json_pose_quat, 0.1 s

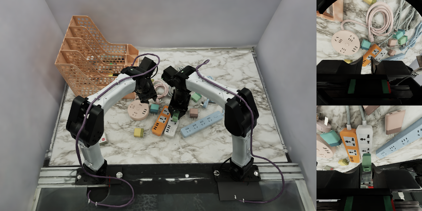R 252 -46 102, -1 1 -100, -35 -94 -1, 27. L 327 73 121, 33 -17 -93, 26 -93 27, 27. Camera -180 46 948, 50 -1 -87, -2 -100 0
{"right": {"position": [0.252, -0.046, 0.102], "rotation": [0.006, -0.984, 0.176, 0.005], "gripper": 0.027}, "left": {"position": [0.327, 0.073, 0.121], "rotation": [0.114, 0.970, 0.151, 0.153], "gripper": 0.027}}

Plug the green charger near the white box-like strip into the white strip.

{"right": {"position": [0.252, -0.050, 0.093], "rotation": [0.006, -0.983, 0.183, 0.005], "gripper": 0.000}}
